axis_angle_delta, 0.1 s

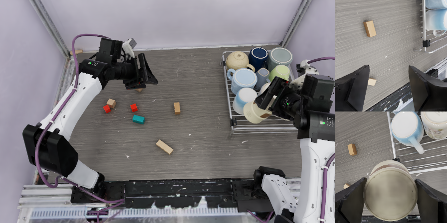R 216 -294 291, 78 10 -62, -18 -91 -38, 66. L 340 94 256, 45 -59 -67, -14 -79 60, 57. Camera -178 0 942, 50 3 -87, -1 -100 -5

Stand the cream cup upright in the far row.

right position: -0.1 4.1 3.0; rotation: 0.86 -0.47 -0.21 12.0; gripper: 2.5
left position: 1.7 -1.0 1.9; rotation: -0.99 0.11 -0.11 8.6; gripper: 5.6
